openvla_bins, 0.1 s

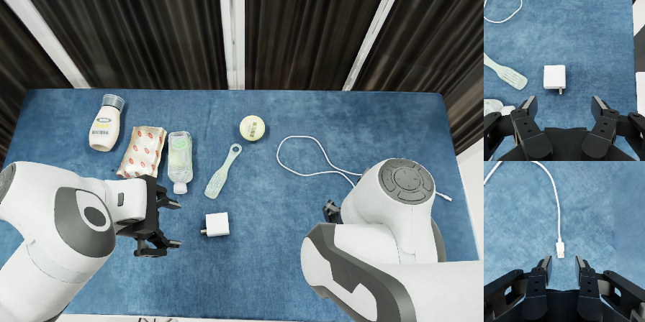R 219 154 753, 3 40 92, 77 58 -27, 30. L -136 128 713, 52 29 80, 9 92 -39, 67. Camera 843, -2 -39 -92

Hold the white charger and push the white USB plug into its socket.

128 128 133 128 127 125 91 134 128 136 128 133 125 201
